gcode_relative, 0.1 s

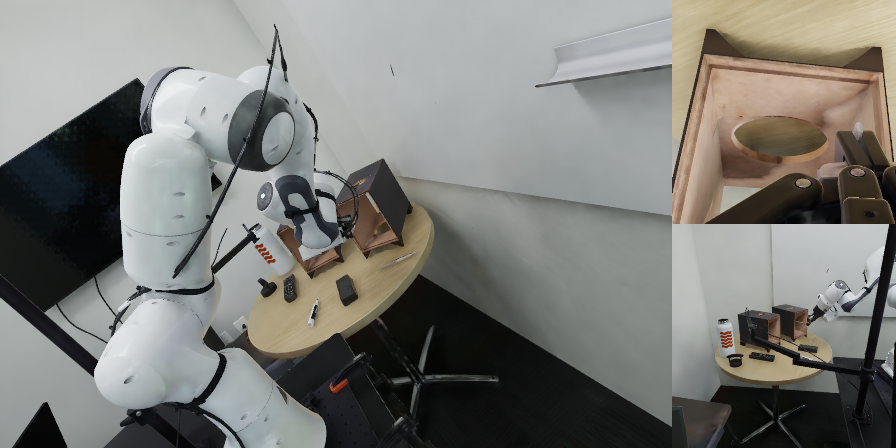R 466 -356 151, 49 -36 -79, 54 84 -5, 4. Camera -583 -255 579, 94 -8 -34, -26 -80 -54

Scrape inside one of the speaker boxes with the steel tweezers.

G91 G1 X-0.4 Y-0.1 Z-6.6 A1.1 B0.8 C0.3 S0.0
